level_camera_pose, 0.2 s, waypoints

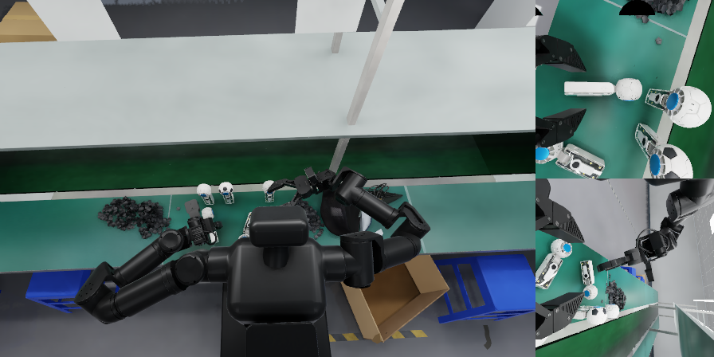R 8 1062 444, -91 30 -29, -28 5 96, 81. L -262 1184 358, -5 97 24, 94 -4 34, 62. Camera 1290, 0 89 46, 100 1 0
R502765361409530471472505596081 L435796340495597524594496534062

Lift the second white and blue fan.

R502765361409530472472505596082 L435806342495597524594496534062
